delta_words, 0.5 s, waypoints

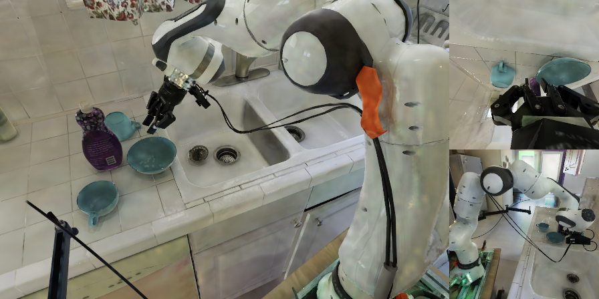R -235 578 673, -60 76 -27, 47 6 -88, 37. Camera 659, 0 71 70, 100 0 0

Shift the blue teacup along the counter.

R left 30 up 18 near 213 tipaway 22 ccw 26 tipright 13 close 1
